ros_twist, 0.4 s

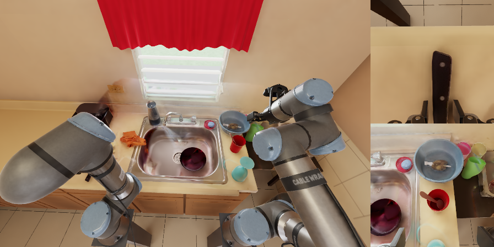R 373 -374 411, 47 -1 -88, -3 -100 0, 88. L 282 548 21, 0 0 -100, 0 100 0, 34. Camera -101 -46 911, 67 2 -74, 4 -100 1

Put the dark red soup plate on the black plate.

right_twist: {linear: {x: 0.000, y: 0.000, z: 0.000}, angular: {x: 0.00, y: 0.00, z: 0.00}}
right_gripper: {position: 0.088}
left_twist: {linear: {x: 0.010, y: -0.031, z: 0.119}, angular: {x: -0.02, y: 0.00, z: 0.00}}
left_gripper: {position: 0.033}
